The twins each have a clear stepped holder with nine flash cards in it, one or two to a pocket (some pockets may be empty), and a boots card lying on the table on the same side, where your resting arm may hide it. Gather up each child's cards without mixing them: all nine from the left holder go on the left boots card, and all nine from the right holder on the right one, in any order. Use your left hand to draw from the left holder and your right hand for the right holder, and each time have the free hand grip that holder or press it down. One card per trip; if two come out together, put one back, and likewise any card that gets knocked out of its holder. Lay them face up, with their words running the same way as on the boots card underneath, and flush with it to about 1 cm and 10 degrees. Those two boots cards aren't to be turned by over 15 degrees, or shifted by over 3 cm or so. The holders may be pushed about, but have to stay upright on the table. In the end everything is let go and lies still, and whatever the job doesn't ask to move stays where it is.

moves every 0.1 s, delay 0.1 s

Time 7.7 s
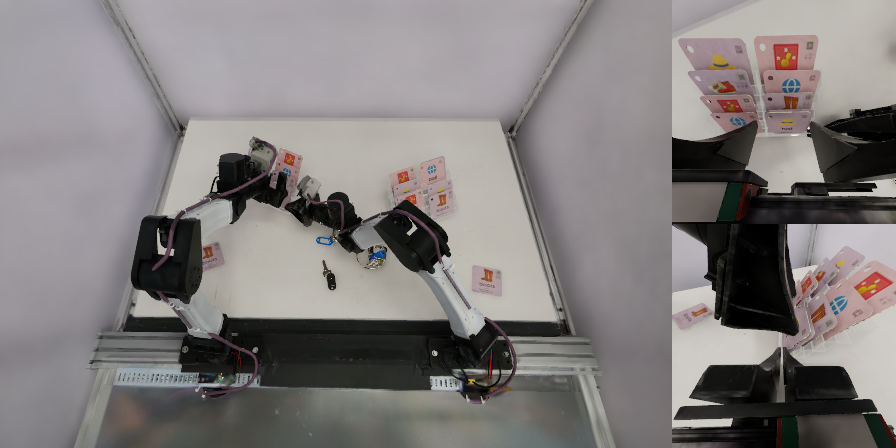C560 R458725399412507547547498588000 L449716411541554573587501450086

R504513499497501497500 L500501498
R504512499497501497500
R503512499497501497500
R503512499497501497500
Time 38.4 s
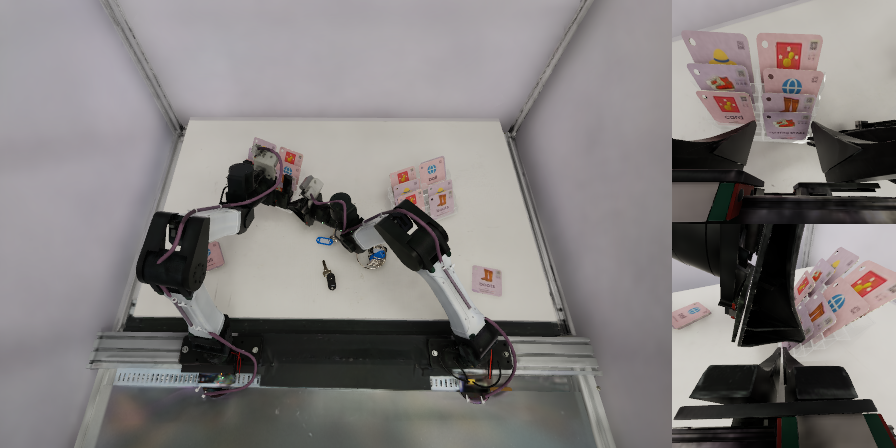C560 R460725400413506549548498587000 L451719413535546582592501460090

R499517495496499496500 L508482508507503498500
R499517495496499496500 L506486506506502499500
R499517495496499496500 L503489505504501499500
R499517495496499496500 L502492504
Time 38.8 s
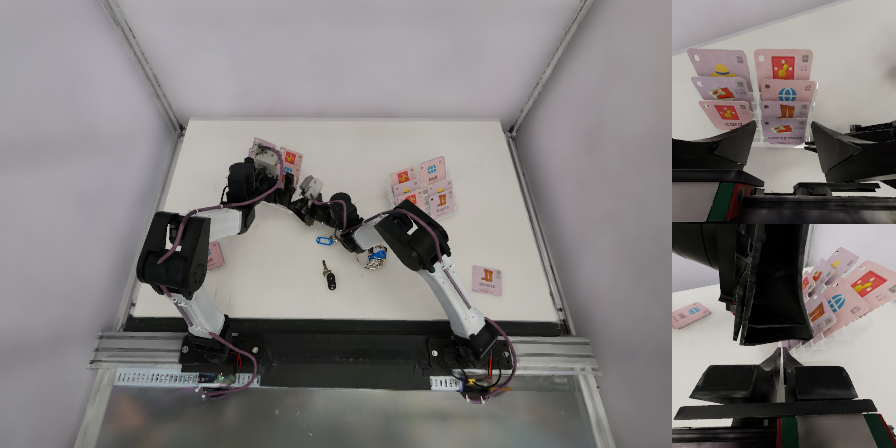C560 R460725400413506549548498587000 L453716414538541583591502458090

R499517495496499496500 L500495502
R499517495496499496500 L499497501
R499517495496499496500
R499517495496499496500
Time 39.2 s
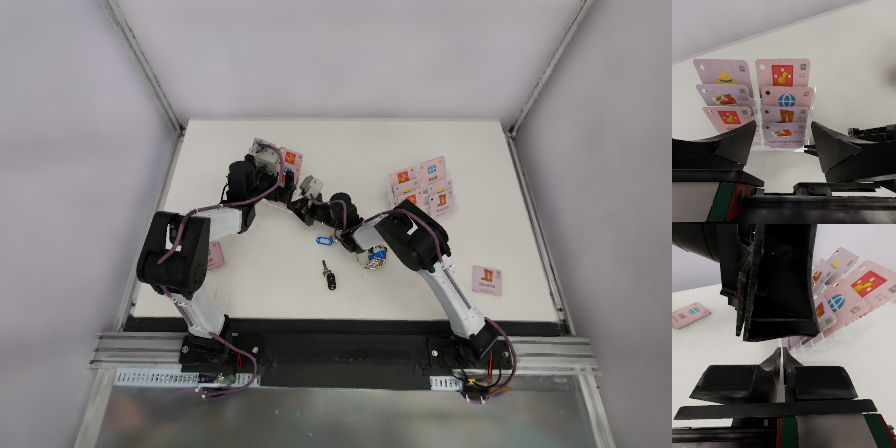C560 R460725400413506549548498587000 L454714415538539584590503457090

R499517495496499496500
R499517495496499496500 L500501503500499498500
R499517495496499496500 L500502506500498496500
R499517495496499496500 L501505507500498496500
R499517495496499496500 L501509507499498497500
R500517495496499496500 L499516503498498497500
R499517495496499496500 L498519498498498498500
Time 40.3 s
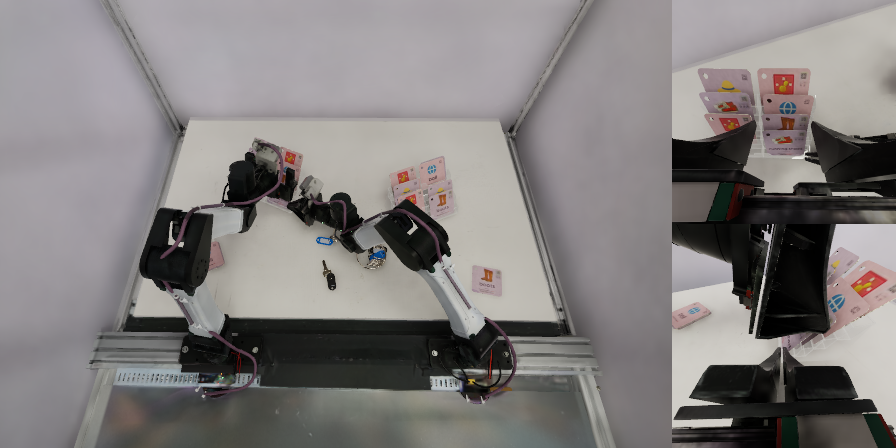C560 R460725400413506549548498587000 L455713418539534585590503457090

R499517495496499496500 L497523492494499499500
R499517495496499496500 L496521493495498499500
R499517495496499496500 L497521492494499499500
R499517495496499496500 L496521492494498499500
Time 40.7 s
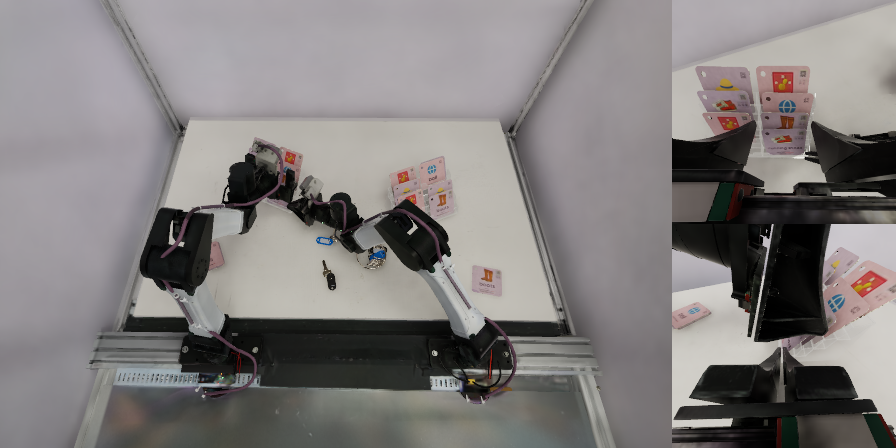C560 R460725400413506549548498587000 L455714417539534585590503457090

R499517495496499496500 L496520493494498499500
R499517495496499496500 L498514495496499499500
R499517495496499496500 L498505499
R499517495496499496500
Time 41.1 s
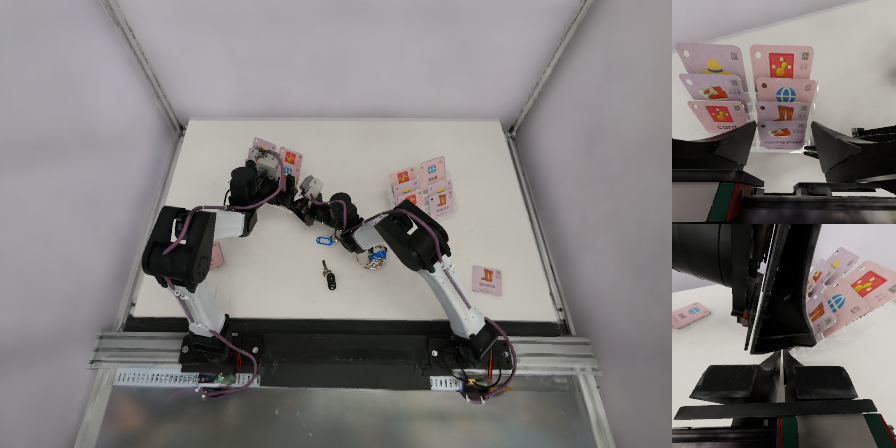C560 R460725400413506549548498587000 L454719415539538584591500458090

R499517495496499496500 L499497501
R499517495496499496500 L499498501
R499517495496499496500 L499498501
R499517495496499496500 L499498501
R499517495496499496500 L499499501
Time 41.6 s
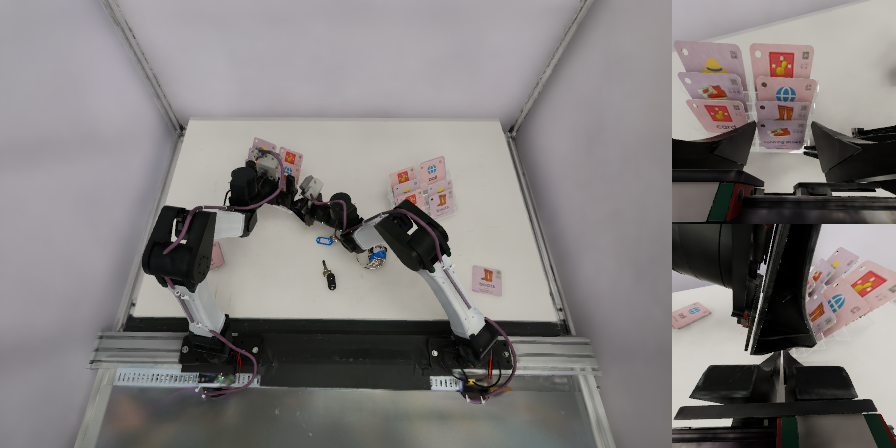C560 R460725400413506549548498587000 L454719415539538584591499458090

R499517495496499496500 L499499501
R499517495496499496500
R499517495496499496500 L499499500501500501483
R499517495496499496500 L499499500501500501483
R499517495496499496500 L499499500500500501487
R499517495496499496500
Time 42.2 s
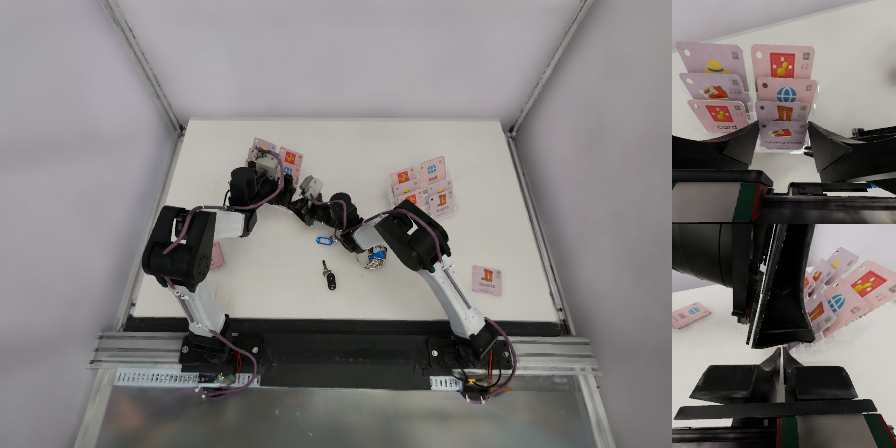C560 R460725400413506549548498587000 L454719415539538584591499458078

R499517495496499496500
R499517495496499496500
R499517495496499496500 L500498501500500500506
R499517495496499496500 L500496502
R499517495496499496500 L502490505
R499517495496499496500 L504484509
R499517495496499496500 L505468513
R499517495496499496500 L507454517
R499517495496499496500 L497438509497496500500
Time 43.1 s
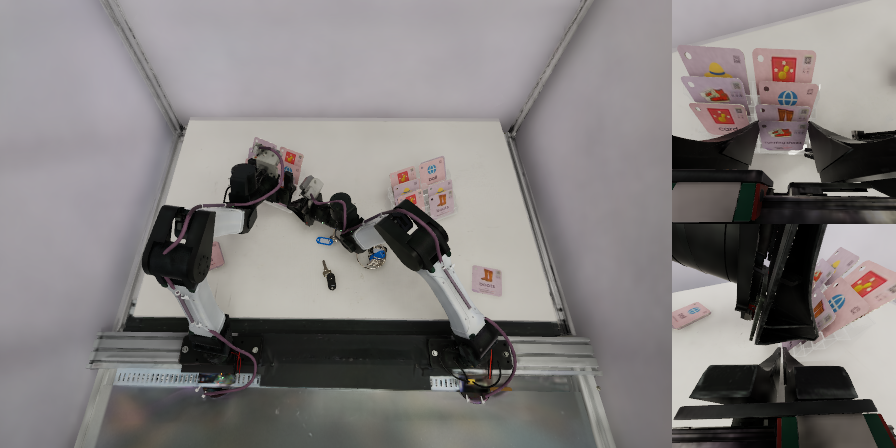C560 R460725400413505549549498587000 L454718417539540583591499458078

R499517495496499496500 L488427498493492500500
R499517495496499496500 L470445477482483501500
R499517495496499496500 L454471460472476501500
R499517495496499496500 L442507447462470501500
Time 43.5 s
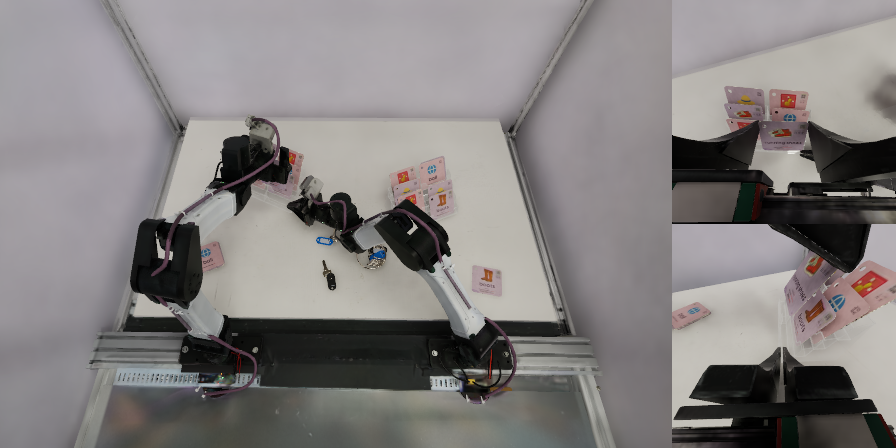C560 R460725400413506549549498587000 L453699419536540584592499461078

R499517495496499496500 L438531441456467501500
R499517495496499496500 L438537437455466501500
R499517495496499496500 L439531435456466501500
R499517495496499496500 L438527433462469502500
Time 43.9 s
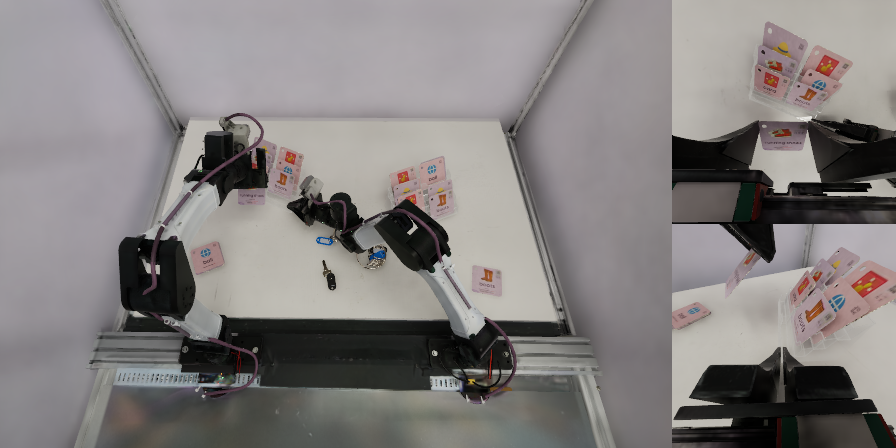C560 R460725400413506549549498587000 L434702404511571570599491494078

R499517495496499496500 L437527432467473502500
R499517495496499496500 L438534429471477502500
R499517495496499496500 L440535429475481501500
R499517495496499496500 L447535432479485501500
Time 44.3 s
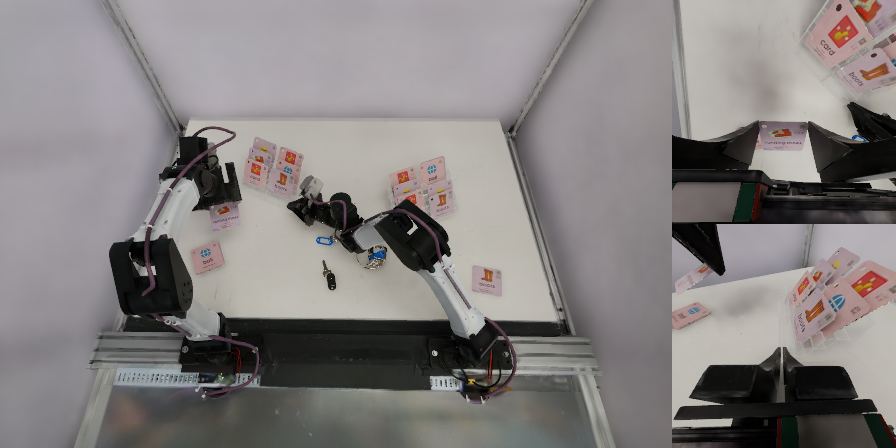C560 R460725400413506549549498587000 L414710387494588546597493524078

R499517495496499496500 L454532440482489501500
R499517495496499496500 L472531459488495502500
R499517495496499496500 L486532474492499502500
R499517495496499496500 L497528487496502502500
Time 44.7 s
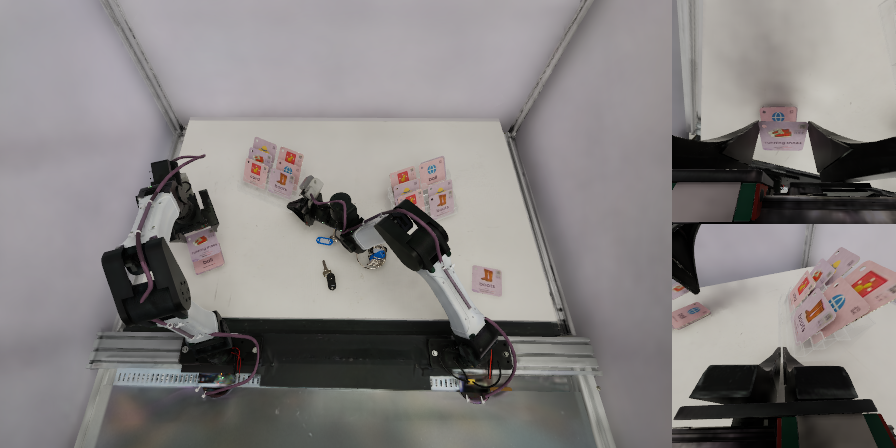C560 R460725400413506549549498587000 L400721371490595530592498539078

R499517495496499496500 L498523497499502502500
R499517495496499496500 L499517501
R499517495496499496500 L499515501
R499517495496499496500 L500511499
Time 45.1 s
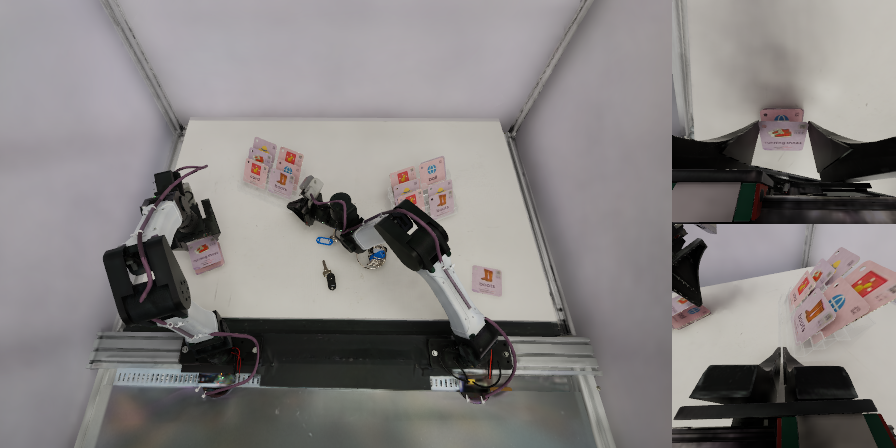C560 R460725400413506549549498587000 L400727369489595530592498538078

R499517495496499496500 L500508497497501501500
R499517495496499496500 L501506496497501501500
R499517495496499496500 L501506495496501501500
R499517495496499496500 L501507494496501501500
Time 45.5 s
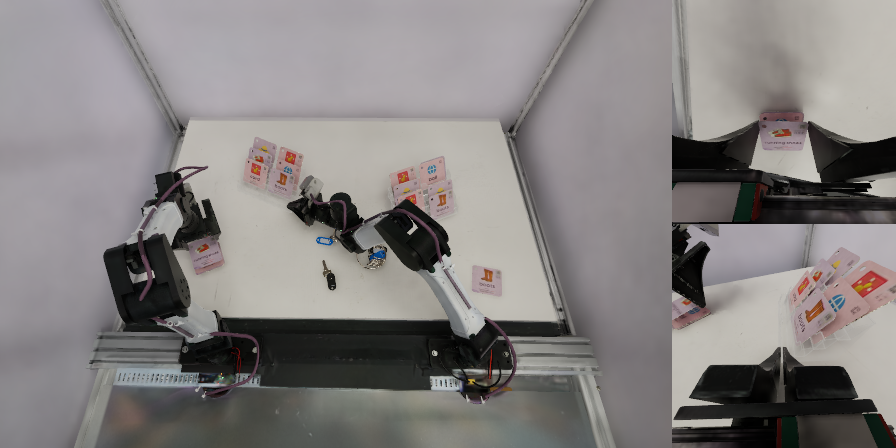C560 R460725400413506549549498587000 L400728370489594531592498538078

R499517495496499496500 L501507494496501501500
R499517495496499496500 L501506494496501501500
R499517495496499496500 L500504495497500501500
R499517495496499496500 L500502496
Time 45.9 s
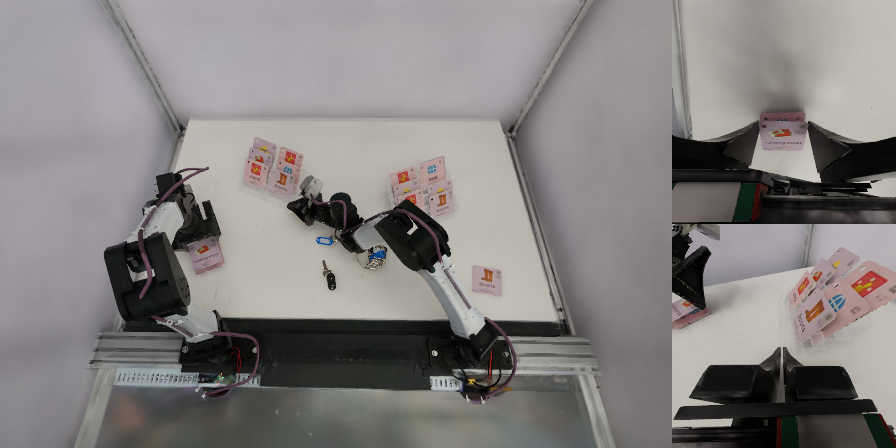C560 R460725400413506549549498587000 L400729369489595529592499538078

R499517495496499496500 L501501497
R499517495496499496500 L502501497
R499517495496499496500 L502500498
R499517495496499496500 L502500499
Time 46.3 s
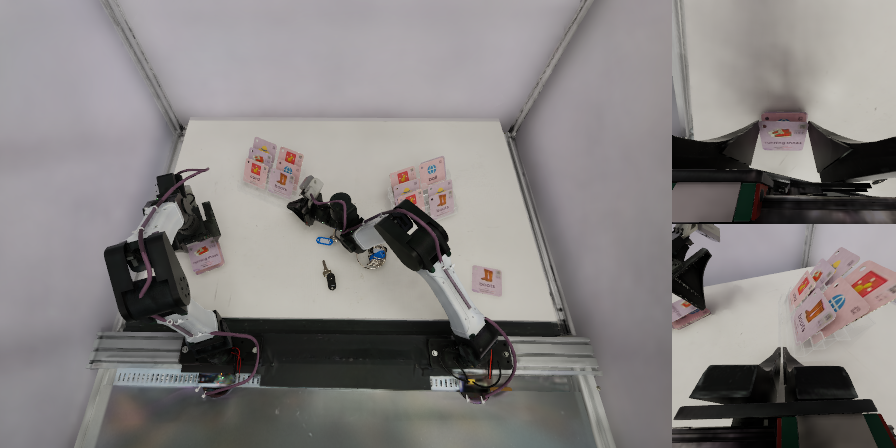C560 R460725400413505549549498587000 L399729369488595529592500538078

R499517495496499496500 L502500499
R499517495496499496500
R499517495496499496500
R499517495496499496500
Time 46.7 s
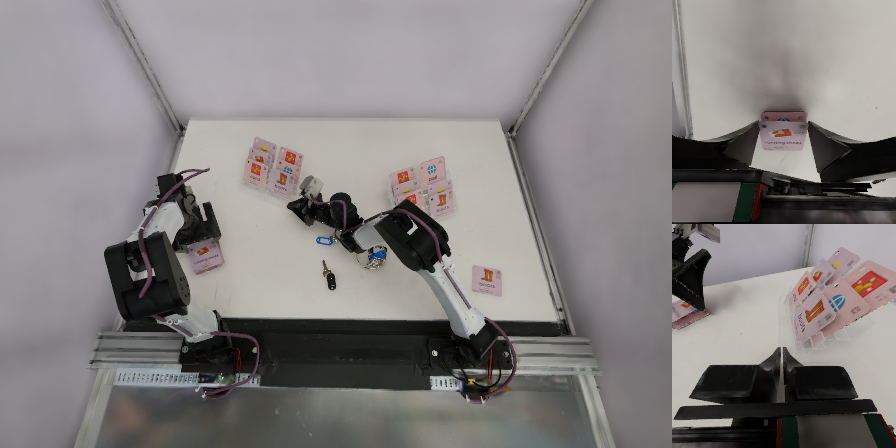C560 R460725400413505549549498587000 L400730368488595528592501538078

R499517495496499496500
R499517495496499496500 L500499500500500499514
R499517495496499496500 L500499501500500499514
R499517495496499496500 L500499501500500499511
R499517495496499496500
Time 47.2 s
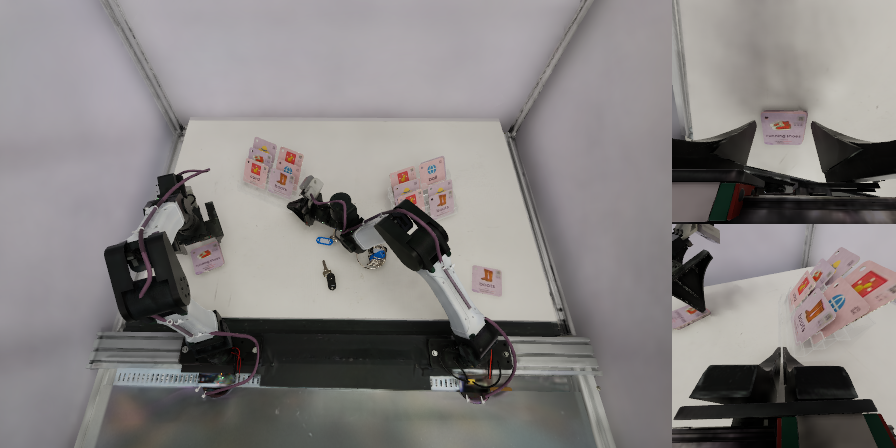C560 R460725400413505549549498587000 L400730368488595527592501538090

R499517495496499496500 L500499502
R499517495496499496500 L500499502
R499517495496499496500 L500484503
R499517495496499496500 L500470504501501500500
R499517495496499496500 L510456521510507500500
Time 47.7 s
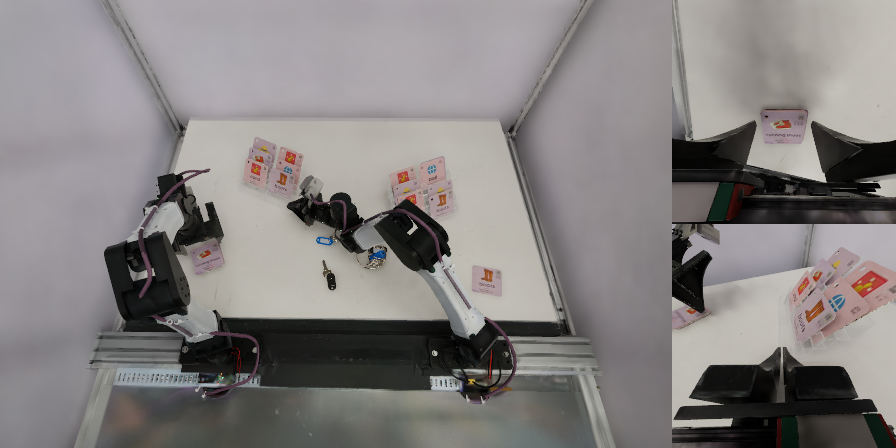C560 R460725400413505549549498587000 L400729368488596526592501538090

R499517495496499496500 L519448538519514500500
R499517495496499496500 L532451552527522500500
R499517495496499496500 L539454563533527500500
R499517495496499496500 L540459573538530500500
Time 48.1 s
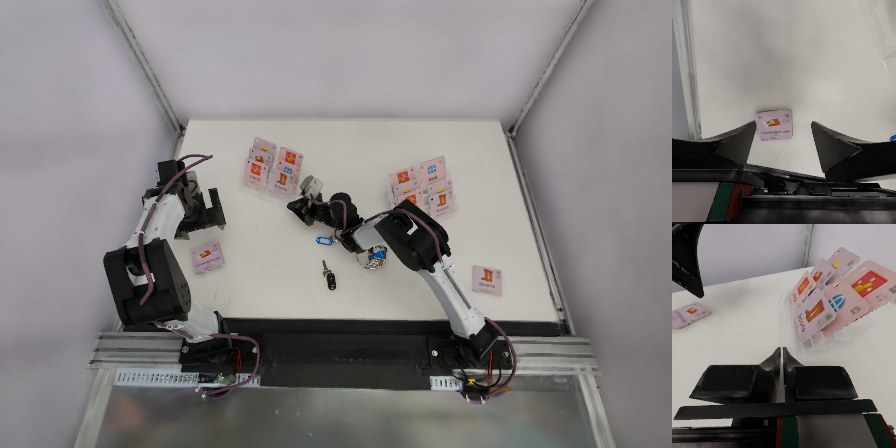C560 R460725400413505549549498587000 L405719376492592538596497527090

R499517495496499496500 L540460579541531500500
R499517495496499496500 L541462580542531500500
R499517495496499496500 L543466579542532499500
R499517495496499496500 L545473578541532499500
